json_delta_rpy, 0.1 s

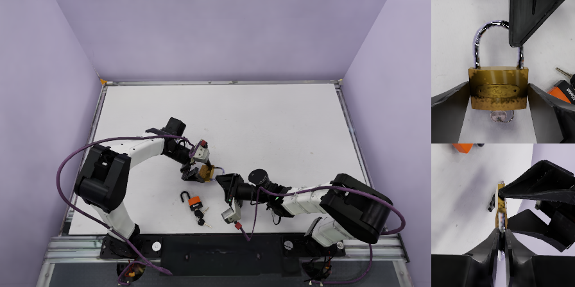R 206 8 96, 22 89 -39, 11 37 92, 9. L 247 56 83, -24 -82 -51, -96 27 2, 67. Camera -156 7 953, 51 1 -86, 0 -100 -2

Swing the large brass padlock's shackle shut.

{"right": {"position": {"x": -4.4, "y": -7.0, "z": -1.9}, "rotation": {"roll": -0.8, "pitch": 0.7, "yaw": 0.5}, "grip": 0.34}, "left": {"position": {"x": 0.5, "y": 0.4, "z": 0.0}, "rotation": {"roll": 0.0, "pitch": -0.3, "yaw": 0.2}, "grip": 0.29}}
